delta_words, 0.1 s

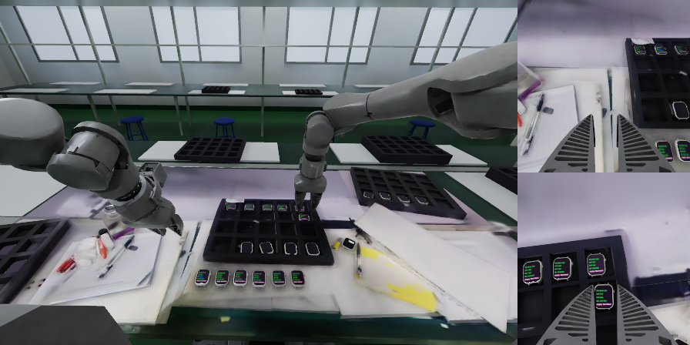R 178 509 605, 4 99 16, 99 -2 -14, 35. L -240 436 419, 1 90 43, 100 0 -1, 39. Base. Camera 553, 0 50 86, 100 -1 0

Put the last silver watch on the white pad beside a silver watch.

R left 1 down 3 near 2 tipnear 1 open 1 L right 0 tipaway 0 close 1 B500500500
